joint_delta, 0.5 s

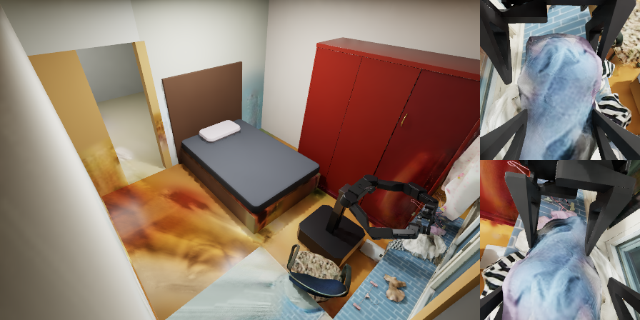R joints -82 18 41 -56 -68 71 60, 678 -33 203, 20 83 -52, 91 5 42, 99. L joints 99 -24 -80 56 78 -62 -41, 675 24 200, 17 -75 -64, -94 7 -33, 69. Torso joints 180. Base. Camera 663 -1976 1852, -62 50 -61, 63 78 0

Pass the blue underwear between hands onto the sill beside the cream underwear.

R508500500495500498500501 L500500500500500500500459 B500500500
